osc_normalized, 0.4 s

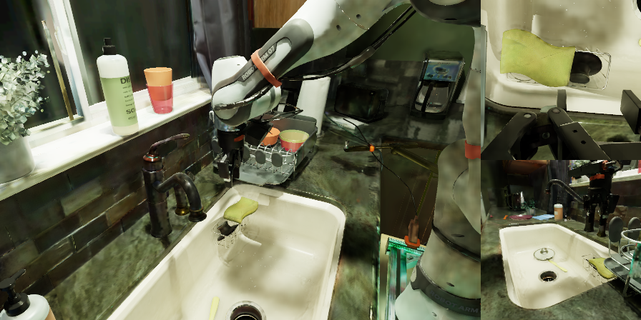R 541 -86 99, -1 -2 -100, -13 99 -2, 53. Camera 180 533 521, 42 -79 -45, -88 -47 0

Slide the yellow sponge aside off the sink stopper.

[0.035, 0.084, -0.160, 0.018, 0.000, -0.028, -0.20]
